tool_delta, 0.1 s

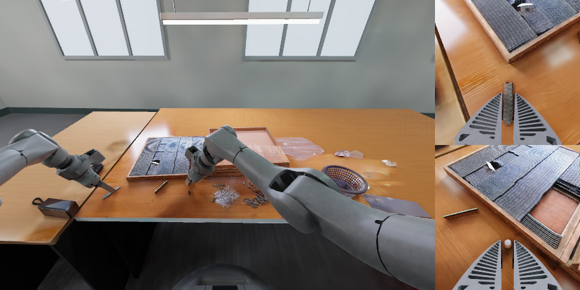R -131 609 613, -38 84 38, 71 0 71, 22. L -494 611 569, 20 92 33, 85 0 -52, 22. Base. Camera 630, 0 54 84, 100 0 0

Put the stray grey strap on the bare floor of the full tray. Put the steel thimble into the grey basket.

R501501500500500500488 L499500500500500500488 B500500500
